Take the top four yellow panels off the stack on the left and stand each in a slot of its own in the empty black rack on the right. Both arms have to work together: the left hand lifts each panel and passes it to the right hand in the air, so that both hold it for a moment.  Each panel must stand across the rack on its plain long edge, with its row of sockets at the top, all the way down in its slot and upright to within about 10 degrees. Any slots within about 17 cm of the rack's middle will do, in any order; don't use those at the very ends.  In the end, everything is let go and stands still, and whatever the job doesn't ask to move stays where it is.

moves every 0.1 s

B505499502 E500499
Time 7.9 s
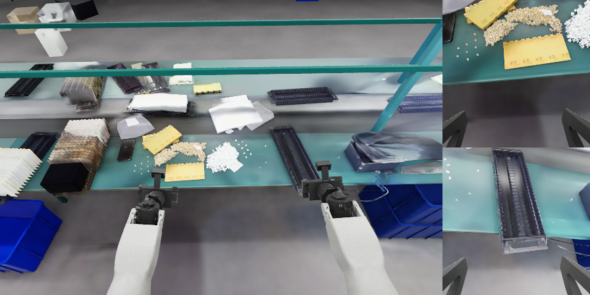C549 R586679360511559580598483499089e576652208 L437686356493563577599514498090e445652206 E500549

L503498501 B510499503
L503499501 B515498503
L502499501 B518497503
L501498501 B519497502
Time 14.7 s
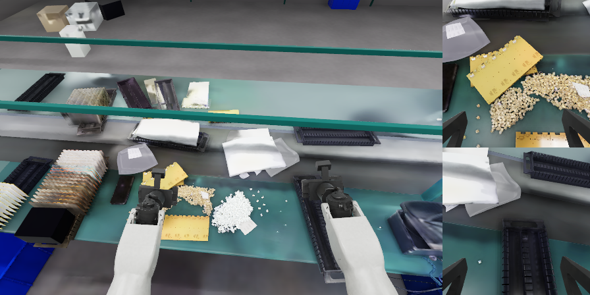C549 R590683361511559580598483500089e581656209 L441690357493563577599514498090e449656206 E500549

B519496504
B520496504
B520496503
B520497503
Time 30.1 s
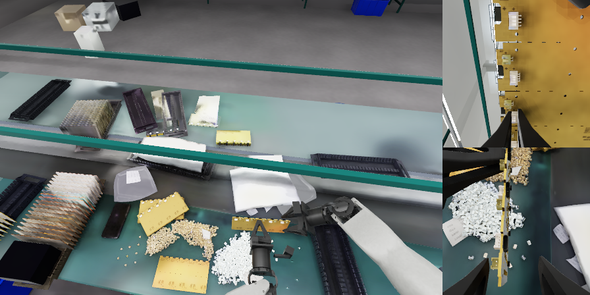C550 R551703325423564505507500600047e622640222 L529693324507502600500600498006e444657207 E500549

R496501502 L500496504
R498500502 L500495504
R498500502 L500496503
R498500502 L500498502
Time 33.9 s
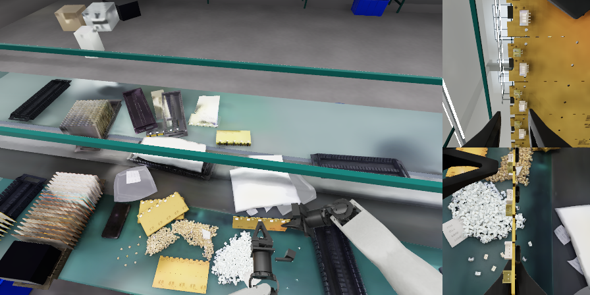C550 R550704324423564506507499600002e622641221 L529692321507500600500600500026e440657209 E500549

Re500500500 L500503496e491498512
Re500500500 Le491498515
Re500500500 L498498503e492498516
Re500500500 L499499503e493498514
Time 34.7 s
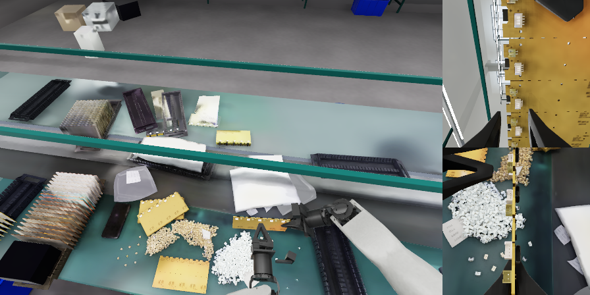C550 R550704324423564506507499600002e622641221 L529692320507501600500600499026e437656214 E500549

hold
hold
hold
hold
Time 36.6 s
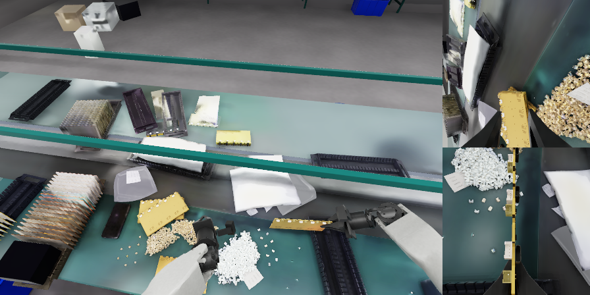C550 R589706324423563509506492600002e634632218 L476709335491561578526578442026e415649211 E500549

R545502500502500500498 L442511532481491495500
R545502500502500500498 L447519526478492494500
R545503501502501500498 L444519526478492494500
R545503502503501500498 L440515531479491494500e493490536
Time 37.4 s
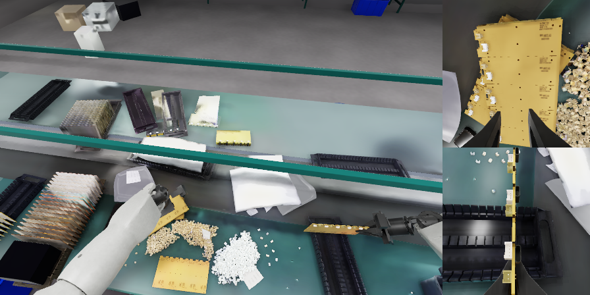C550 R623714323423563512507489599002e637629224 L433723354492596527552527419026e409641238 E500549

R510519498 L467508520488495496500
R504517497 L473506517490495497500
R503512497 L483505511493497498500
R502508499 L492505507494499498500
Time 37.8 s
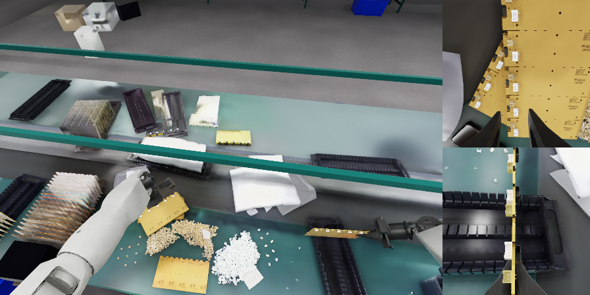C550 R625720321423563512507489599002e634631227 L421726359494599513558514420026e410637250 E500549

R501504500 L497503505497499498500
R501502501 L500503502e509503504
Le508504501
L502502499
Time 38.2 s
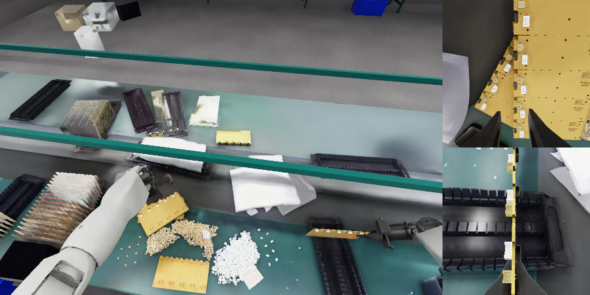C550 R626721321423563513507489599002e633631228 L421725361496599513559513420026e412636252 E500549

L503504495
L502504495
L501504496
L501503498
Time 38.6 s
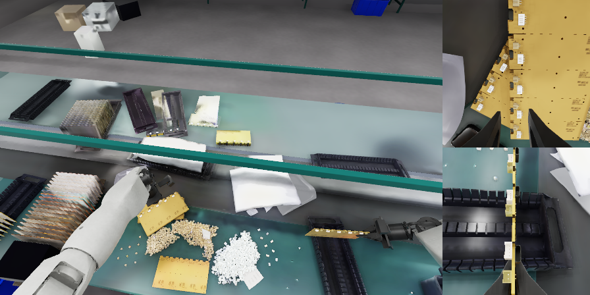C550 R626721321423562512506488599002e633631228 L421726360496599512559512420026e412637252 E500549

hold
hold
hold
hold
R503501499501499500498
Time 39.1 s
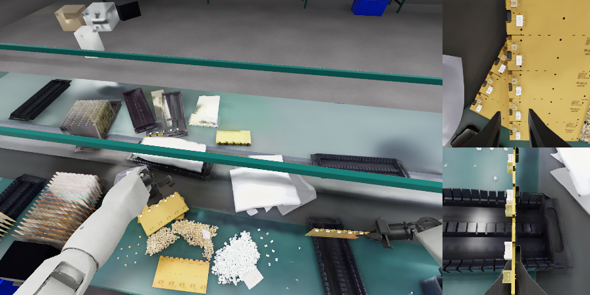C550 R626721321423562512506488599002e633631229 L422726360496599512559512420026e412637252 E500549

R506502498
R507505498501499501498
R506508497
R503509498501499501498
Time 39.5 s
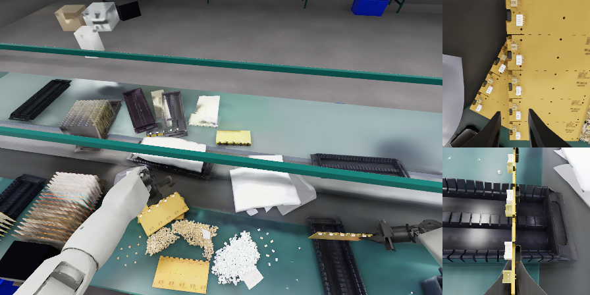C550 R629724320422562512504487599002e632631231 L421726360496599512559512420026e412637252 E500549

R501509498
R500507500
R499506499
R499504498
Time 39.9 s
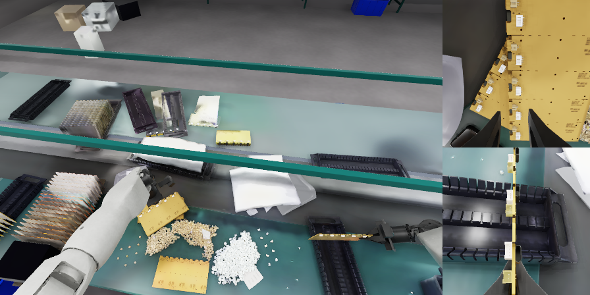C550 R629724320421561510502486599002e631632233 L421726360496599512559512420026e412637252 E500549

R500502498
R500501497
R501501495
R502501492
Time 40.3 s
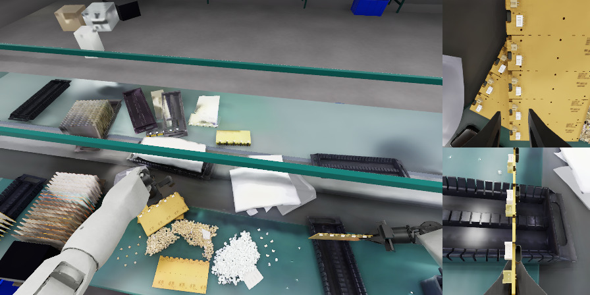C550 R629724319421561513504485599002e631632231 L421726360496599512559512420026e412637252 E500549

R502501491
R502504490
R501505490
R501504489
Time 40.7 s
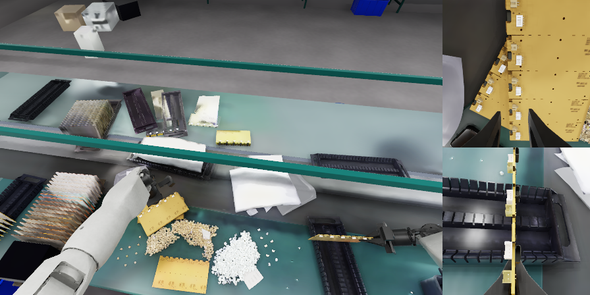C550 R629724318421560514505484599002e632632229 L421726360496599512559512420026e412637252 E500549

R502504487
R502505486e498504492
R502507486e496505495
R501510489497499500498
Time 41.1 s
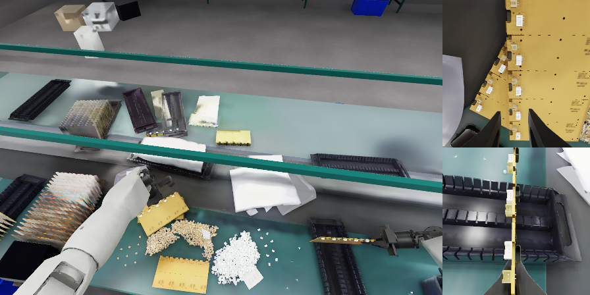C550 R630724316421560514505484599002e632632227 L421726360496599512559512420026e412637252 E500549

R499511494
R499510498497499499498
R499509500496499498498
R498506499497500498498
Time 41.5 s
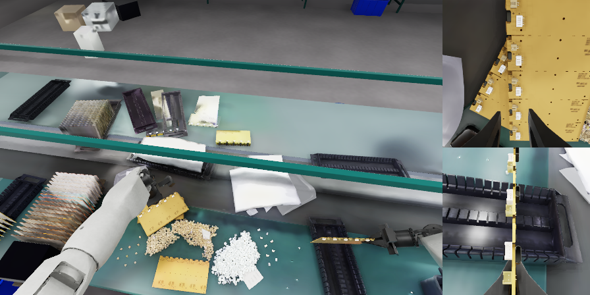C550 R630724316421560510502486599002e631632230 L421726360496599512559512420026e412637252 E500549

R498504500497500498498
R498503501497499499498
R499503502497499499498
R498503500497499498498
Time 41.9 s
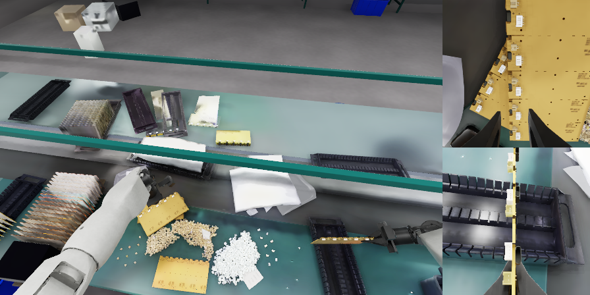C550 R630724317422562506499489599002e630632232 L421726360496599512559512420026e412637252 E500549

R498502502497501498498
R498502502497504499498
R499503502497504499498
R499504502498504498498
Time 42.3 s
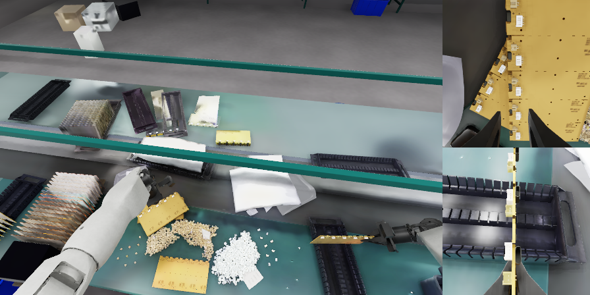C550 R630724318423563505501493600002e631632233 L421726360496599512559512420026e412637252 E500549

R499504502499503499498
R499504501
R499502501
R499501501
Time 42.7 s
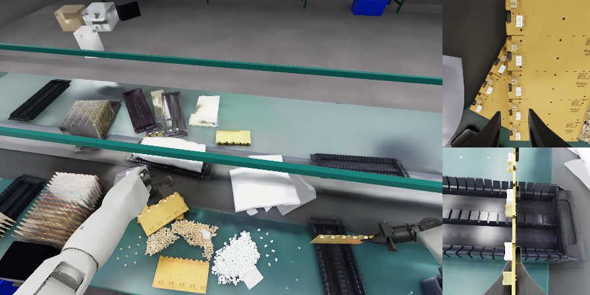C550 R630724318423564505502494600002e631632232 L421726360496599512559512420026e412637252 E500549

R500500500500500500498
R500500500
hold
R499501499
R500501498
R500502498
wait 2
R500495503502500501498
R500491507503499501498
R500489506
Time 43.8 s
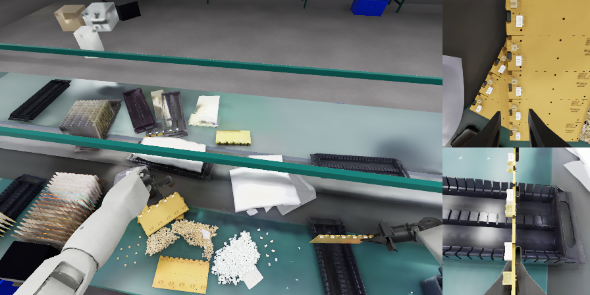C550 R629723318423563505501493600002e631632232 L421726360496599512559512420026e412637252 E500549

R499489506
R502485508504501502498
R507481512506502503498
R508486508505502501498
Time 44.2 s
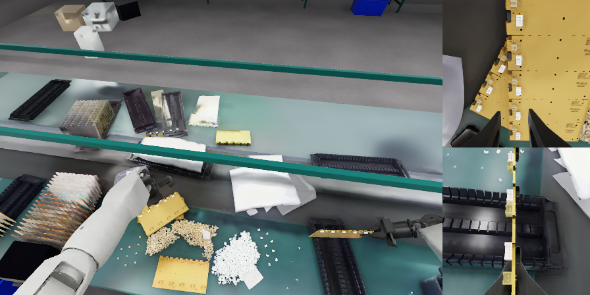C550 R629718321421561509502488599002e632631231 L421726360496599512559512420026e412637252 E500549

R505493503
R503501499
R502507495
R502508496
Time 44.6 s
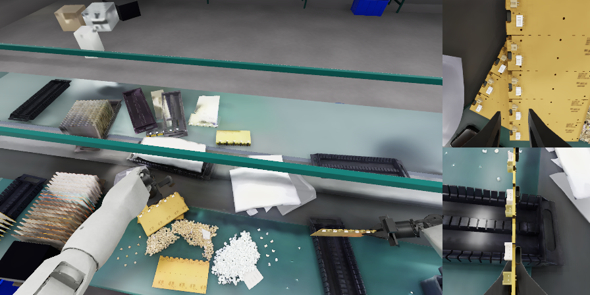C550 R630718321421561510502486599002e633631230 L421726360496599512559512420026e412637252 E500549

R501508497
R500506498
R500504499
R500502500
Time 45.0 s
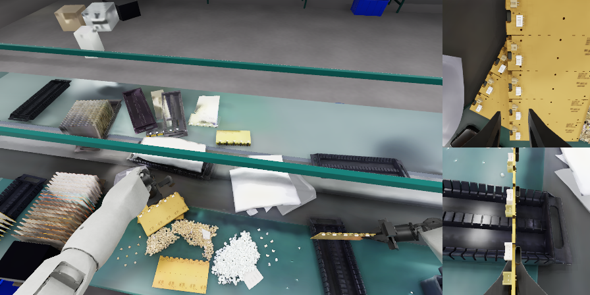C550 R630721319422561510502487599002e632631230 L421726360496599512559512420026e412637252 E500549

R501501500
hold
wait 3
R500496504500502501498
R499494506500504501498
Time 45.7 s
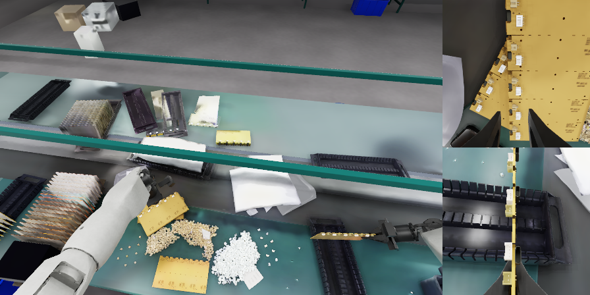C550 R630721320422561511503487599002e632632230 L421726360496599512559512420026e412637252 E500549

R498499503500503501498
R499504498
R500505497
R500504497
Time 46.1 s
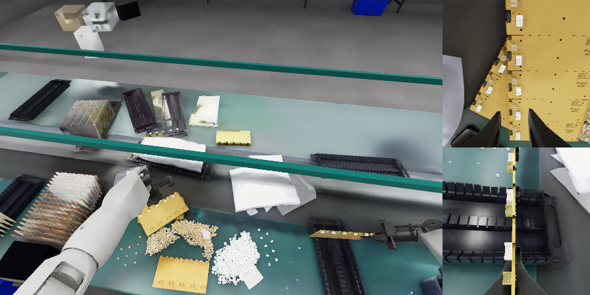C550 R629721320421560513505486599002e631632230 L421726360496599512559512420026e412637252 E500549

hold
hold
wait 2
R501501499
R500505498
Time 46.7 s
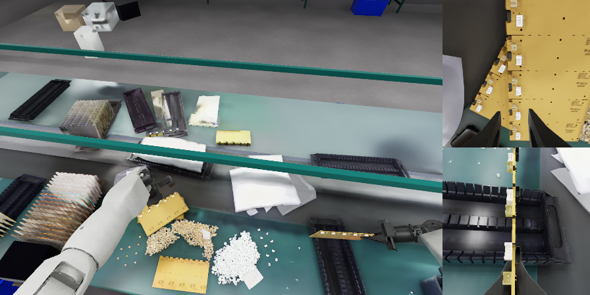C550 R630722320421560513505486599002e631632230 L421726360496599512559512420026e412637252 E500549

R500509497500501500498
R499511497
R498510497
R499507498
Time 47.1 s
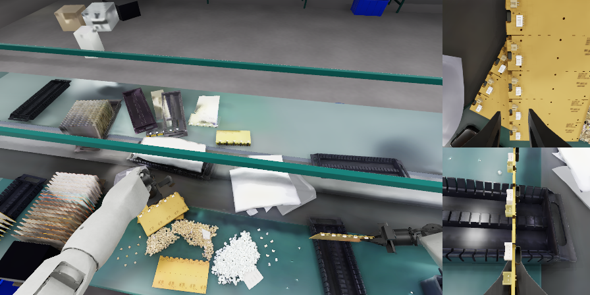C550 R630724319421559514506485599002e630633231 L421726360496599512559512420026e412637252 E500549

R498505497
R498503497
R498501497
R499501495
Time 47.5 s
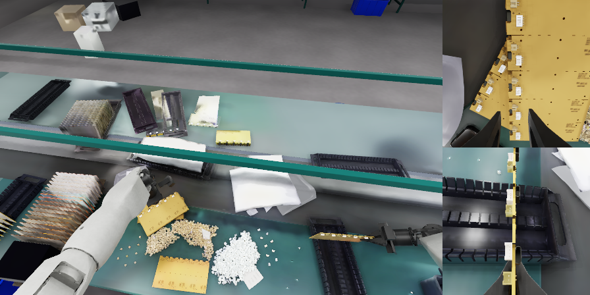C550 R630724319421559515507485599002e630633230 L421726360496599512559512420026e412637252 E500549

R499501493
R499501491
R500503490
R500503490
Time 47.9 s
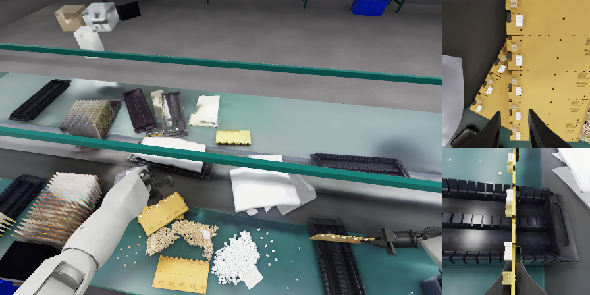C550 R629724317421559516508484598002e631633227 L421726360496599512559512420026e412637252 E500549

R500504490
R500504489
R500506487
R500507486497499499498
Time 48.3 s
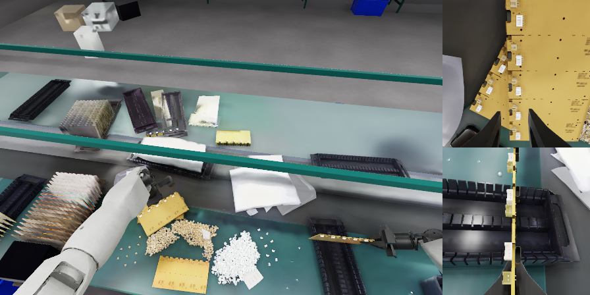C550 R629724316421559518509483598002e632633226 L421726360496599512559512420026e412637252 E500549

R499509488497498499498
R500511490496498499498
R501512494495497499498
R500511497495497498498
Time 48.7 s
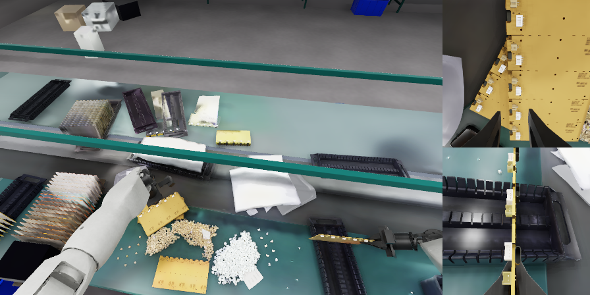C550 R629726317421559516508484598002e630633228 L421726360496599512559512420026e412637252 E500549

R499508496496497498498e491504509
R499507498497497499498e492504509
R497508498496497499498
R498505500496497498498
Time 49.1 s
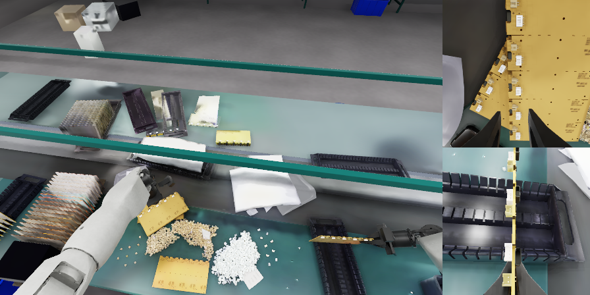C550 R630726317421560511504487599003e628634232 L421726360496599512559512420026e412637252 E500549

R498504500496498498498
R497505500497500498498
R497505499496501498498
R497505499496502498498
